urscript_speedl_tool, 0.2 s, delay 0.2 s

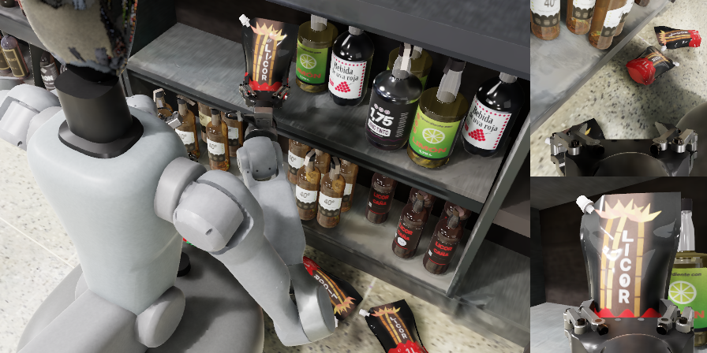R 3 805 1115, 5 -5 100, 100 2 -5, 84. L -176 1157 1037, 56 80 -21, 7 -30 -95, 97. Camera 1427, 0 73 68, 100 0 0

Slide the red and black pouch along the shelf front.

speedl(in_tool([-0.052, 0.058, 0.055, -0.82, -0.12, -0.04]), a=5) # right
rq_move(140) # right
speedl(in_tool([-0.106, -0.039, 0.113, 0.38, -0.43, -0.29]), a=5) # left
rq_move(0) # left
